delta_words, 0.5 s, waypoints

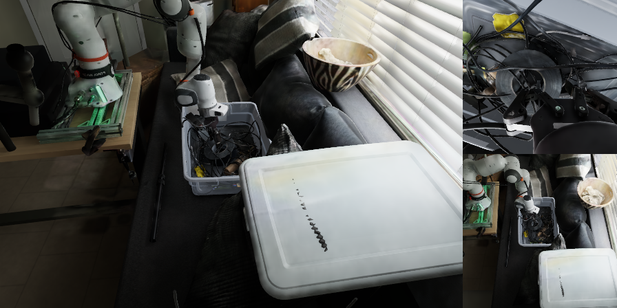R -81 892 1110, 13 99 -6, -45 12 89, 65. Camera 624, 0 66 75, 100 0 0

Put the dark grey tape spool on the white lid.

R down 4 near 1 tipaway 0 close 62
